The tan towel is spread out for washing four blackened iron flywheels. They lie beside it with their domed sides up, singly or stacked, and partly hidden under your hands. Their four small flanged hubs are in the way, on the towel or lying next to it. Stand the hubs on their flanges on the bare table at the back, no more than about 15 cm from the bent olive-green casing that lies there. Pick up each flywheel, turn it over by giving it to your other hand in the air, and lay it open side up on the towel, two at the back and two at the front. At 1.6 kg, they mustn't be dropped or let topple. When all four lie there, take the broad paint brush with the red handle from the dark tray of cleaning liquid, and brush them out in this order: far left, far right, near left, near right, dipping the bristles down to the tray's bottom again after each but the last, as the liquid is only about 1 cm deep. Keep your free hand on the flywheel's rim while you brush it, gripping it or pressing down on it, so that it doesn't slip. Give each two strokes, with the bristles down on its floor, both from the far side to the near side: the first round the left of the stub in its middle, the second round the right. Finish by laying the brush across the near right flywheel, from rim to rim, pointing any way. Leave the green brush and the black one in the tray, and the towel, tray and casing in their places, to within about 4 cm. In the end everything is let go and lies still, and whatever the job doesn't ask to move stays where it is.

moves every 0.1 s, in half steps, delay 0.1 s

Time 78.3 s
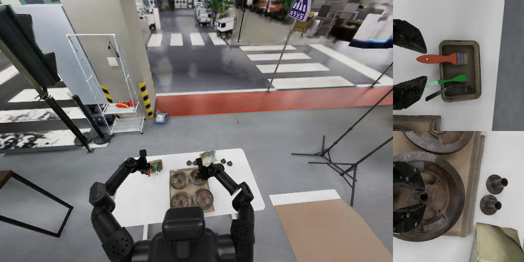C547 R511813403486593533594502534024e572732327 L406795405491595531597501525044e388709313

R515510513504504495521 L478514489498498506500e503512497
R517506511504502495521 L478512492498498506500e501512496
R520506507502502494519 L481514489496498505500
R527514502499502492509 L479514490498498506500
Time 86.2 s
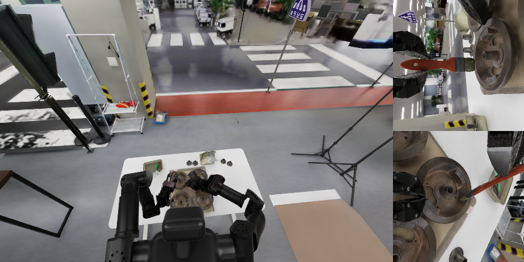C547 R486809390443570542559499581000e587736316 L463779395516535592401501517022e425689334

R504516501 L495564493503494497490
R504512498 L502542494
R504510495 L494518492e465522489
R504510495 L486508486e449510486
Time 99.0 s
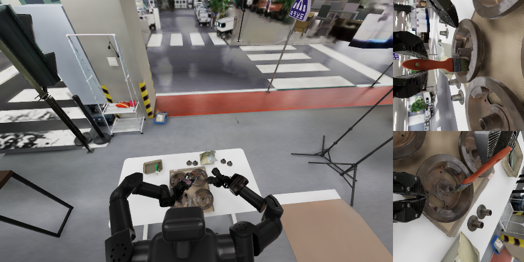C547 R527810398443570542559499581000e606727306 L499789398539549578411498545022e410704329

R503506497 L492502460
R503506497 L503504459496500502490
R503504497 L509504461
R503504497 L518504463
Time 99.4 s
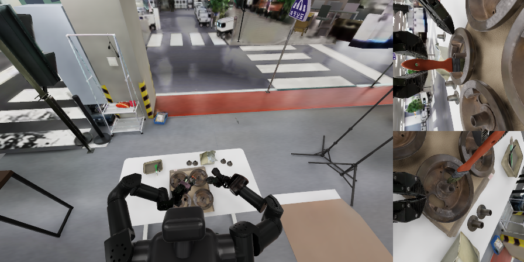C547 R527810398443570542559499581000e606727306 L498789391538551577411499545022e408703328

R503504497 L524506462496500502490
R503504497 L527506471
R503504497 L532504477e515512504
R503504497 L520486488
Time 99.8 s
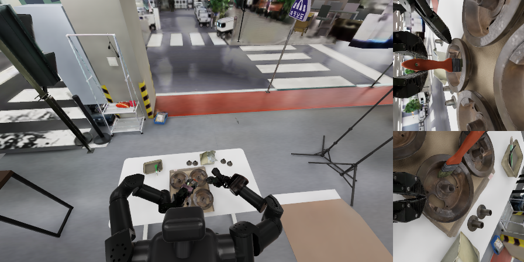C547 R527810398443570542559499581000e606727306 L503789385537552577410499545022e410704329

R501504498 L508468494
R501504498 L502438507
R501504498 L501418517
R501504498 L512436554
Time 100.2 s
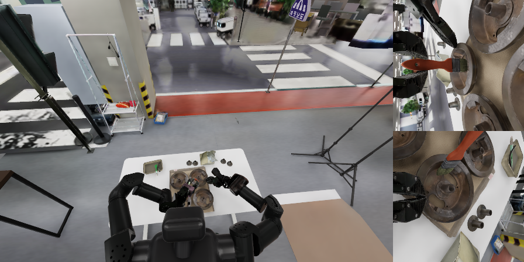C547 R527810398443570542559499581000e606727306 L504782384537553576411499545022e410701329

R501504498 L519466586
R501504498 L513504587e522512508
R501504498 L511524574e523530506
R501504498 L506558536
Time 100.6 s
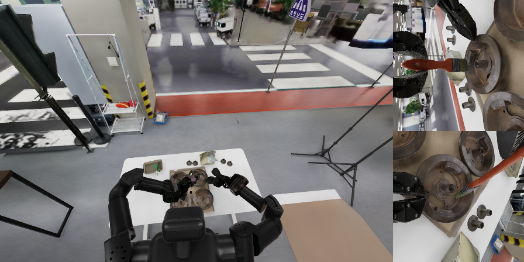C547 R527810398443570542559499581000e606727306 L507777399538552576411499545022e412697331

R501504498 L501570511
R501504498 L498562496
R501504498 L495544496
R501504498 L509518495
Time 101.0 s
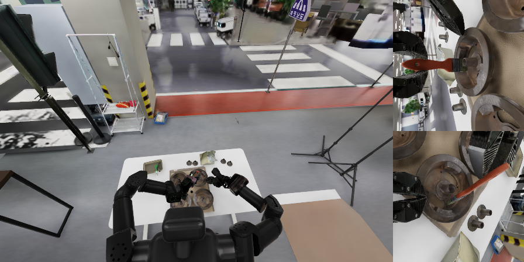C547 R527810398443570542559499581000e606727306 L508788402538552576411499545022e416705331

R501504498 L517508489499502502490
R501504498 L525504479e504514498
R501504498 L523502475496500502490e503516497
R501504498 L521502468
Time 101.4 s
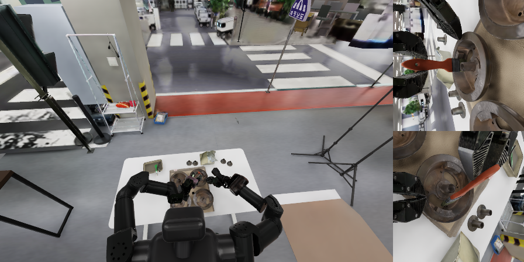C547 R527810398443570542559499581000e606727306 L511789400537553576411498545022e418707331

R501504498 L518500466
R501504498 L511500462497502500490
R501504498 L505502460
R501504498 L494502464496500502490
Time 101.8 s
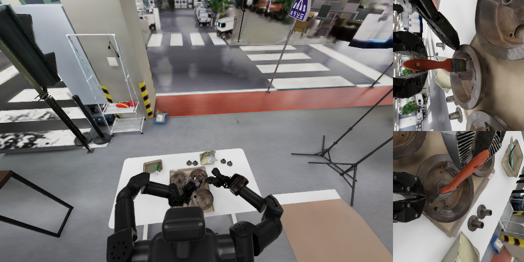C547 R527810398443570542559499581000e606727306 L514789394538554575411499545022e418708331

R501504498 L487502466
R501504498 L480502470e472508490
R501504498 L475504474497500503490e469508487
R501504498 L475504477
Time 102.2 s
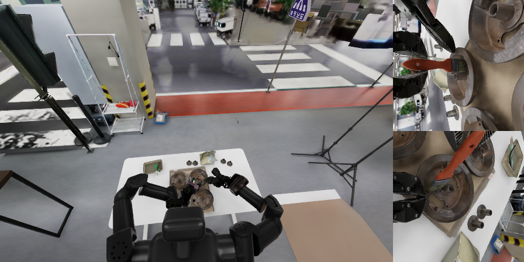C547 R527810398443570542559499581000e606727306 L511789388537555575411499545022e414708330

R501504498 L477502481
R501504498 L485490490
R501504498 L493478496
R501504498 L500450500
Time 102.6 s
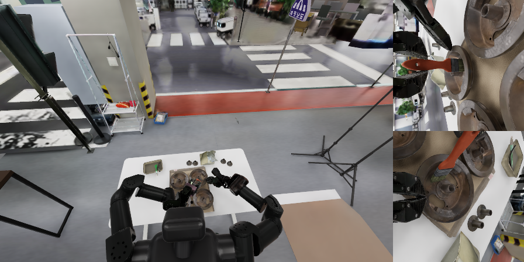C547 R527810398443570542559499581000e606727306 L508788385536557574411499545022e410707328

R501504498 L500428500
R501504498 L500434503
R501504498 L500452503
R501504498 L498480499
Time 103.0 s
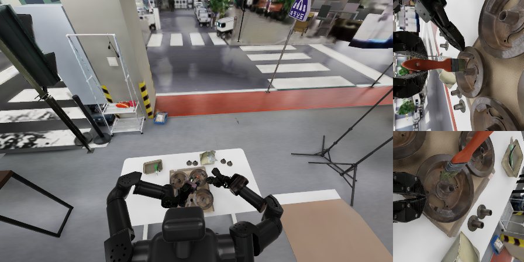C547 R527810398443570542559499581000e606727306 L508777385536557574411499545022e408701328

R501504498 L500490500
R501504498
R501504498
R501504498
R501504498
R501504498
R501504498
R501504498
R501504498
R501504498
R501504498
R501504498
R501492498 L489494504
R501478498 L477488509
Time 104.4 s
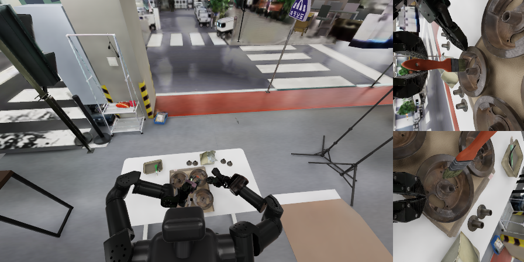C547 R527810398443570542559500581000e606727305 L507775385536557574411498545022e406699328

R497450495 L447470523
R490422497 L425456531
R468424479 L395452545497494500490
R452446454 L381460549493492502490
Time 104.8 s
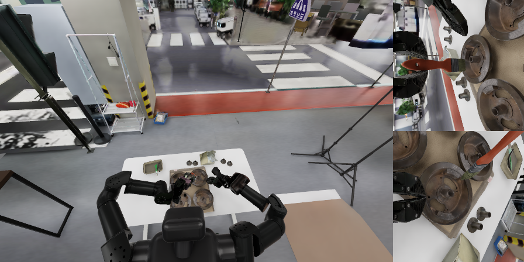C547 R527804394444572541559500580000e609724304 L496769390536558573411499545022e397694323

R433472418 L370472555490488502490
R425480403 L367482558490484502490e443484447
R420486393 L365490559489482504490e452494452
R420486393 L366490557487482503490
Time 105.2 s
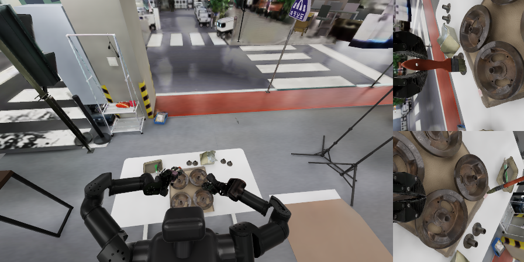C547 R516800378444572542560499580000e612723300 L470766399529565571407501538022e385687313

R421488392 L367488558489484501490
R418486392e487538478 L366486560489484501490
R422490398e481546479 L360492558487482503490
R427490407 L362490559489482504490
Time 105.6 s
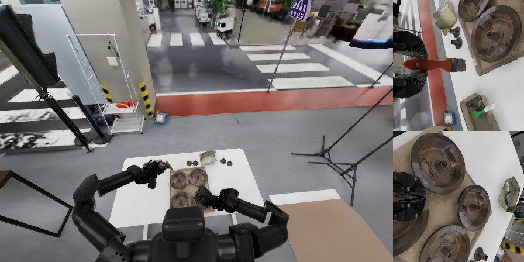C547 R502800356445572542559499581000e611728296 L444765409522572566404504528022e380684307

R449510439 L362492556488482505490
R466530463 L364492556486482504490e513498516
R485532490 L367490556487482503490e521502525
R493526499 L370492555489482501490
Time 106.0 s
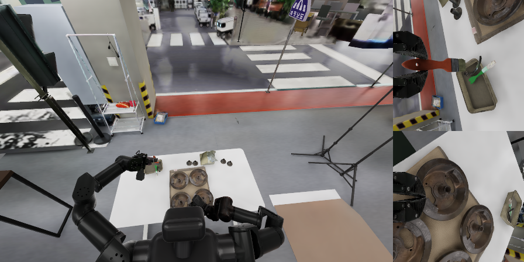C547 R494805344444571541558499581000e607735293 L417764419513579560401503516022e382682308

R495506509 L392508545490486502490
R494496508 L408524535492488504490
R492488509 L447564516495494503490
R495488509 L474590507
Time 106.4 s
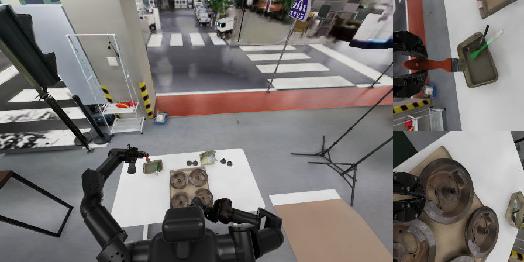C547 R494809343444572541559500581000e606736292 L398766428507582556400503508022e388683315

R495488509 L494608495
R495488509 L497604495
R495490509 L498578496
R496492507 L498556496
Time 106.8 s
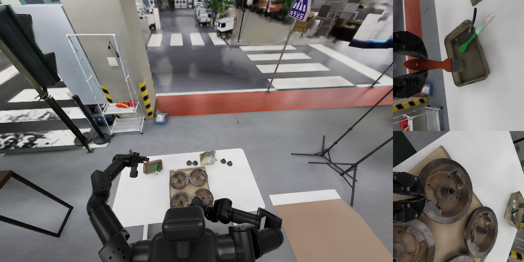C547 R493808344443571541559500581000e606736292 L396784428507583556400503507022e390691318

R499496504 L499528502
L498516499
L497508500
L498506499
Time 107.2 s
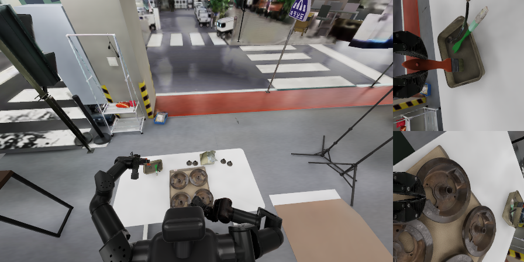C547 R493807344443571542559500581000e606736293 L396789428506583556400503507022e391694319

L500492497
L500478497
L499438502
L499406504
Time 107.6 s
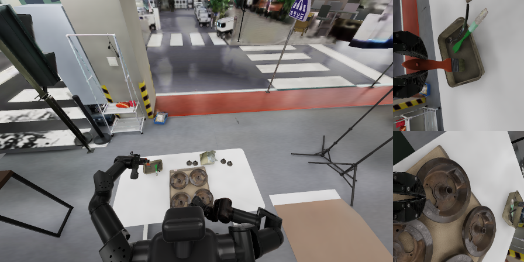C547 R493807345443571542559500581000e606736293 L396786427506583555400503507022e390692318

L506386505
L510386501e481460479
L532420475507506498490e456480456
L555452453511510496490
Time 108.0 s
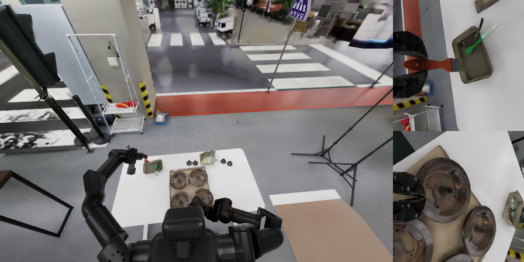C547 R493807345443571542559500581000e606736293 L397767426506583556400502508022e386685313

L581488419512518495490
L598494408515520494490
L602502397515520494490
L605500397515522494490
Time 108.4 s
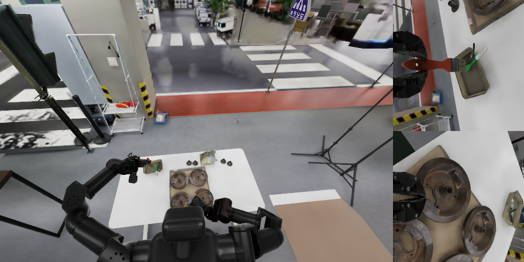C547 R493807345443571542559500581000e606736293 L412763410514577562402503518022e374686298

L602504395514522496490
L600506393514520496490
L600508393514520496490
L600508391512520495490
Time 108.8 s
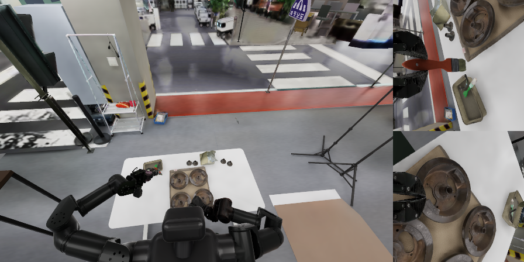C547 R493807345443571542559500581000e606736293 L431763390525569568405502532022e367691282

L600506391514520493490
L598508392514520493490
L597522391509516495490
L597532391507514495490
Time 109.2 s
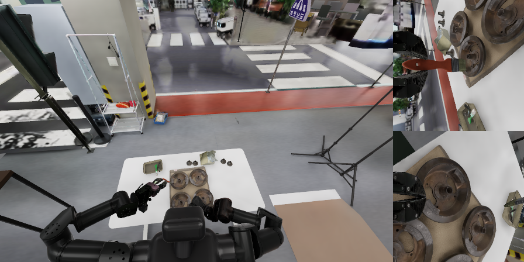C547 R493807345443571542559500581000e606736293 L450763370536560572410500544022e365696273

L585548402503510497490
L574560416
L550552440e510536529
L534536456494502498490e507532514
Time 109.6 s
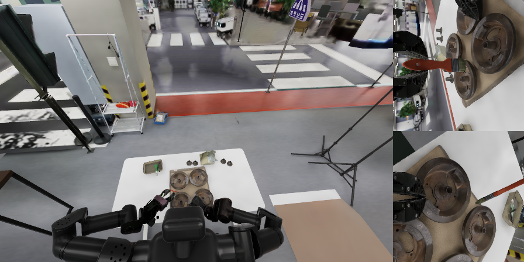C547 R493807345443571542559500581000e606736293 L465771354540557572413499549022e366700276

L515516482
L509506492
hold
hold
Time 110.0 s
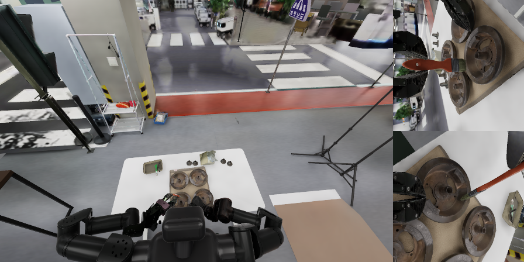C547 R493807345443571542559500581000e606736293 L468775350540558571413501549022e367704277

hold
R500508500 L500518500502504501490
R502518501 L498536499503508503490
R503526500 L495562493503512503490
R503526497 L495576491505516504490
R500516497 L492568491499508504490
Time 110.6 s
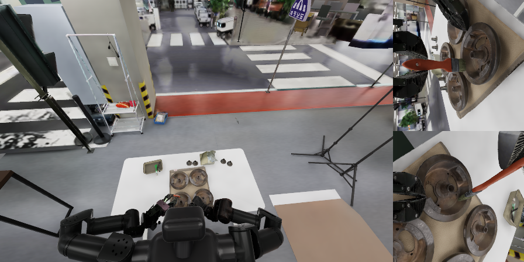C547 R494810346443570542559499581000e606737292 L468781350545555570417498555022e367705278

R500510494 L495546493
R501510493 L492520491
R502510491 L483510483
R504510493 L478504476
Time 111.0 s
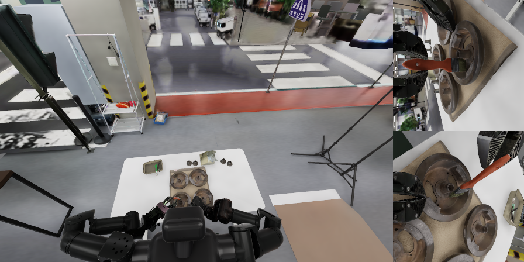C547 R493810346442570543559499581000e606737292 L467789349546556569418497557022e368707278

R504510493 L482504469496500502490
R504508493 L487504466
R502508494 L491504464
R502508494 L497504461496500502490
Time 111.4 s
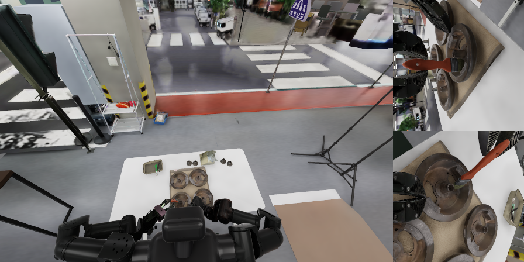C547 R493810346442570543559499581000e606737292 L463789344545557569418496557022e366706272

R502508494 L502504460
R502508494 L508504462
R502508494 L510506464496500502490
R502506494 L520506467
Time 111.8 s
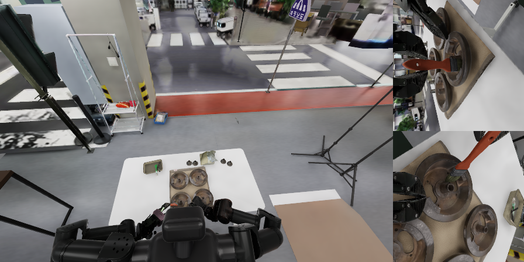C547 R493810346442570543559499581000e606737292 L464789337544558568418496557022e365706269

R504506493 L526506472
R504508493 L529506475496502499490
R502506494 L527504481
R502506494 L517486489
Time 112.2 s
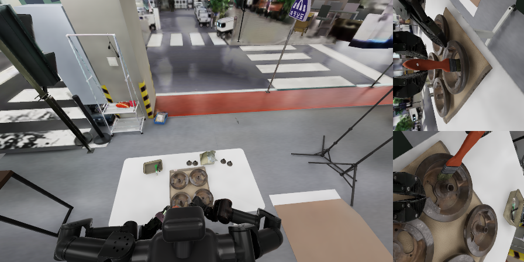C547 R493810346442570543559499581000e606737292 L468789333544559567418497557022e366707272

R502506494 L508470494
R504506493 L504438508
R504506493 L504418517
R502506494 L513434556
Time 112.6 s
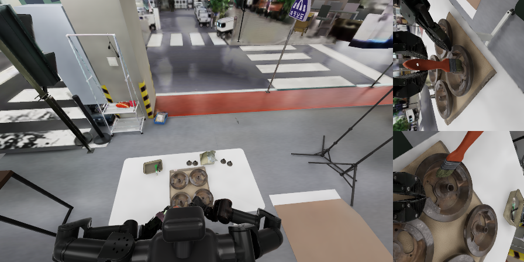C547 R493810346442570543559499581000e606737292 L470782332544561566418498557022e366706272

R502506494 L518464591
R502506494 L515502594
R504506493 L511526580e521528556
R504506493 L506554539e518538531
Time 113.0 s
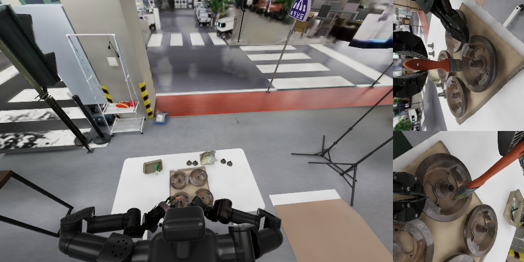C547 R493810346442570543559499581000e606737292 L473778347545560567418498557022e368705280

R502506494 L501570511
R502506494 L500560494
R502506494 L498542493
R504506493 L509520492497500503490
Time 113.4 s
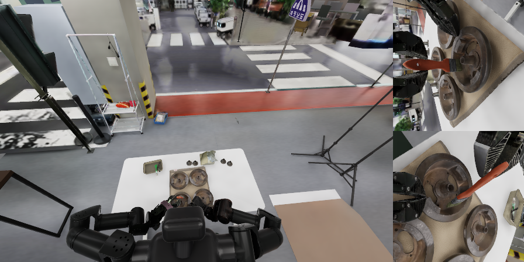C547 R493810346442570543559499581000e606737292 L473788350544560567418497557022e370711285

R502506494 L519510487
R502506494 L527500481
R502506494 L529498475
R504506493 L524500468497502500490
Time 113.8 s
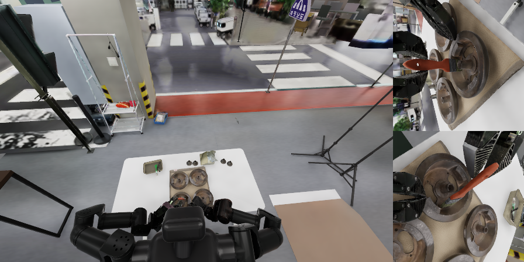C547 R493810346442570543559499581000e606737292 L476789348543561567418496557022e372713287

R502506494 L520500464
R502506494 L510500464496500502490
R502506494 L505502460
R502506494 L497502461
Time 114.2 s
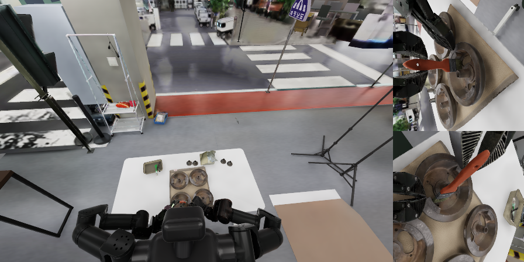C547 R493810346442570543559499581000e606737292 L479789342543562566418496557022e373714288

R502506494 L487504463496500502490
R502506494 L482502469
R502506494 L478502471496500502490
R502506494 L477504475
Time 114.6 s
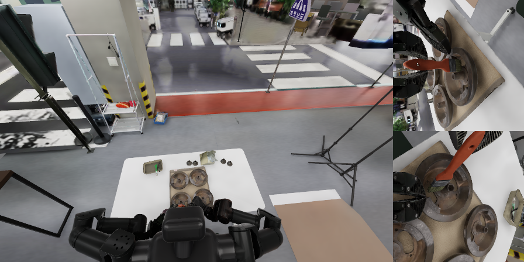C547 R493810346442570543559499581000e606737292 L477789336542563565418497557022e371713284

R502506494 L477502481
R502506494 L483490489
R502506494 L494478495
R502506494 L501450498
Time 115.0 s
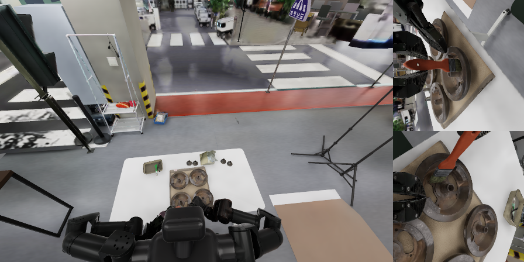C547 R493810346442570543559499581000e606737292 L473788333542564564418497557022e368710278

R502506494 L502428501
R502506494 L502434504
R502506494 L502452507
R502506494 L499478504
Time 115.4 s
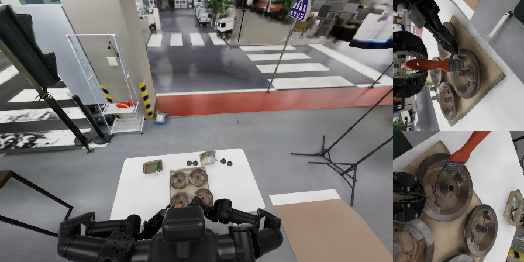C547 R493810346442570543559499581000e606737292 L473777333542565564418497557022e367706275

R502506494 L499490504
R502506494
R502506494
R502506494
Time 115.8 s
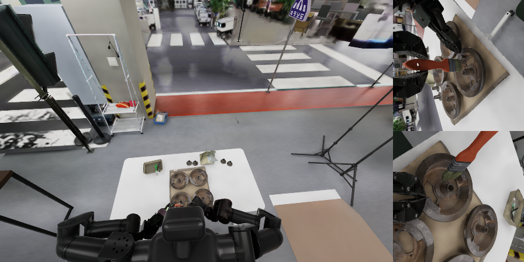C547 R493810346442570543559499581000e606737292 L473775333542564564418497557022e366705275

R502506494
R502506494
R502506494
R502506494
R502506494
R502506494
R502506494
R502506494
R502494494 L494494508
R502480494 L487488518
R513450500 L468470544
R518420513 L453458562
R553432524 L431450591502496504490
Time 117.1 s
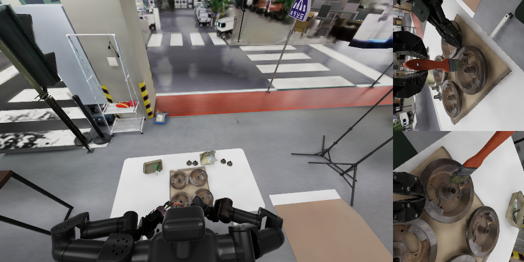C547 R495806343443572540559501581000e609734292 L470772337543565562419499558022e365702271

R586458528 L420452605499492504490
R620484528 L411460618499486504490
R632490527 L408478619495484503490
R636496525 L411488616492484504490
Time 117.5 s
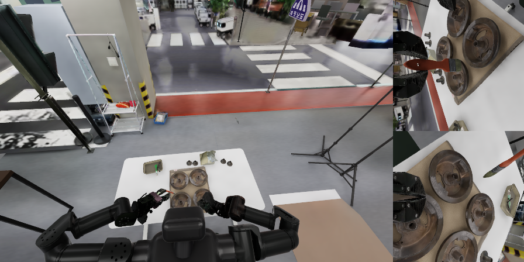C547 R513799348442570541558501581000e619718288 L455766355539569561416500554022e364696269

R630500523 L409490614491484505490
R591520516 L412490611489484504490
R558540512 L410490613489482504490
R522540502 L410490613488482505490
